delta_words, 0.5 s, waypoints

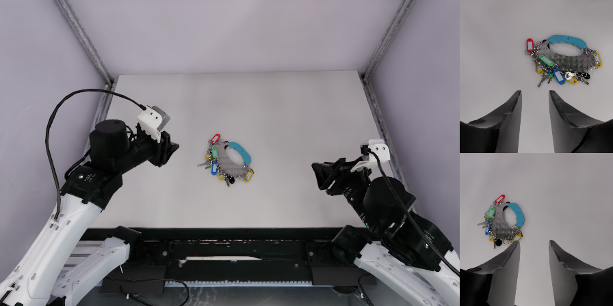R 221 587 292, -29 22 93, 93 29 22, 26. L -180 595 372, 55 40 73, 79 5 -62, 25. Camera 853, -3 87 49, 100 3 0

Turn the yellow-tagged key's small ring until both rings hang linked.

R down 1 tipaway 0 close 1 L left 8 down 11 tipnear 1 ccw 3 tipleft 1 open 1
